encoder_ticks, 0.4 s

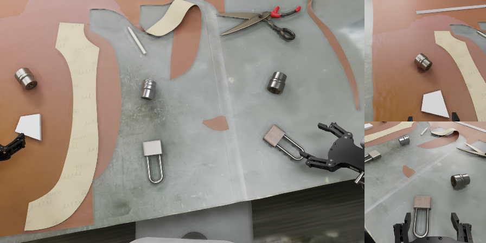R joints -41 36 47 -125 24 28 73, 294 -270 88, 50 69 -53, 80 -60 -3, 70. L joints 47 38 -61 -131 -48 67 -27, 308 434 87, 67 -10 -74, -8 -99 7, 70. Camera 154 6 867, 24 3 -97, 0 -100 -3
1585,2461,2586,625,2318,2371,2880,70,2580,2481,1357,560,1507,2812,1736,70

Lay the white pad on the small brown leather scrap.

1472,2417,2597,513,2304,2387,2776,70,2642,2435,1381,491,1488,2756,1830,70
